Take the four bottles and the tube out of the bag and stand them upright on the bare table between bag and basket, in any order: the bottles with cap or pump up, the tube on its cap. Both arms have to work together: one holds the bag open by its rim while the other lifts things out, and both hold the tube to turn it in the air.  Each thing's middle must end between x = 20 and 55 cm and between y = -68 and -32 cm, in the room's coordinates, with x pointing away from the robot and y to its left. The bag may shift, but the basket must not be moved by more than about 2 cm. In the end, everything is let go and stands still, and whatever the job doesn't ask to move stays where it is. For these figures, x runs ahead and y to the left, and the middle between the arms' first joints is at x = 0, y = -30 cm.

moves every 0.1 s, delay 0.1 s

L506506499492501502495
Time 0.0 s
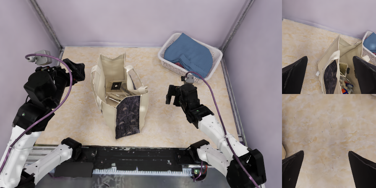C562 R543710361484556581598520505088 L428637359497512599593465507087

L511513498484502504495
L516517496477503506492
L518517494475504506495
L515519490474503507492
L513520487473502507494
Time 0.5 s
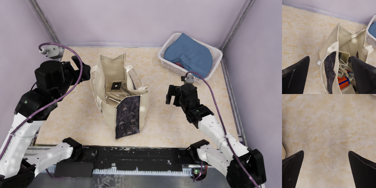C562 R543710361484556581598520505088 L434643361500533594596473510078

L513521485473502507491
L512520484473502507495
L512524483473503507491
L513527483472504507494
L512533483475504506491
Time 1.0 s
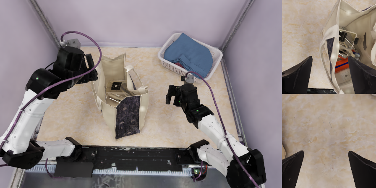C562 R543710361484556581598520505088 L441653362497563578598487514066

L511536483479503504495
L507524485487502502500
L504523488492502500500
L503523492496501499500
L503526494
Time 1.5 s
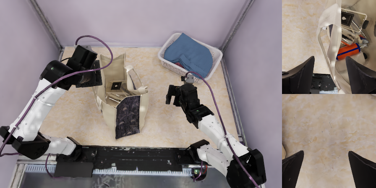C562 R543710361484556581598520505088 L444666359495578562599497513059

L503512497501500497500
L504503500504500496495
L505500502505500495495
L504504501504500496500
L503504500504500496500
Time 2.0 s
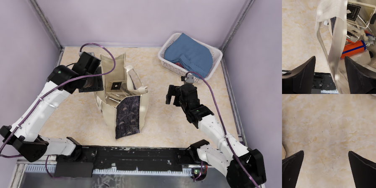C562 R543710361484556581598520505088 L444674358493580559599499513055

L504502501504500496500
L503501501504500496500
L503501501504500496500
L503501501504500497500
L503498500504500497500
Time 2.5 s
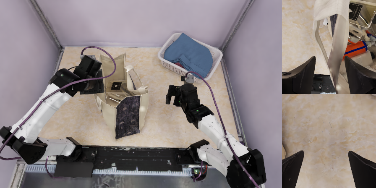C562 R543710361484556581598520505088 L444678358494580559599498513055

L503495501504500497500
L503493501504500497500
L502493500503500497500
L502493499503500497500
L502494499503500498500
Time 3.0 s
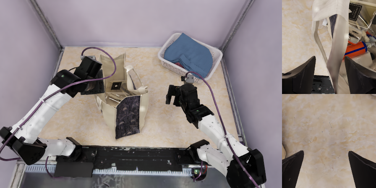C562 R543710361484556581598520505088 L445679358494580560599498513055

L502494499503500498500
L502496500
hold
hold
hold
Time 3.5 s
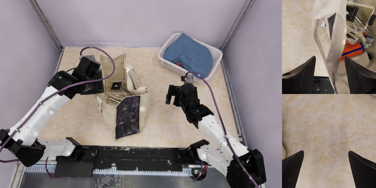C562 R543710361484556581598520505088 L445677358496578562599495512055

hold
L500501500499500500460
L499501500499500500460
L499501500499500500460
L497502500499500502482
